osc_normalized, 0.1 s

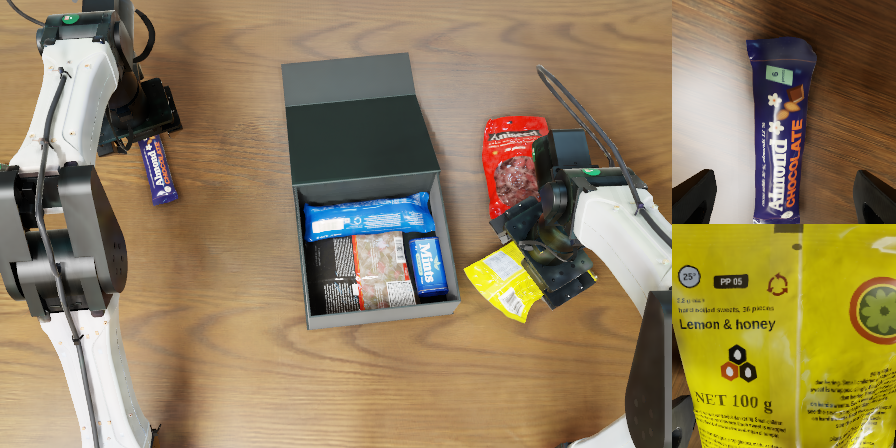R 287 -239 30, 0 0 -100, -86 -51 0, 89. L 462 288 57, 3 0 -100, 35 -94 1, 66. Camera 32 27 901, 34 0 -94, 0 -100 0

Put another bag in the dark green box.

[0.000, 0.004, -0.015, 0.000, 0.000, 0.000, -1.00, 0.004, 0.002, -0.037, -0.001, -0.006, 0.001, -0.45]
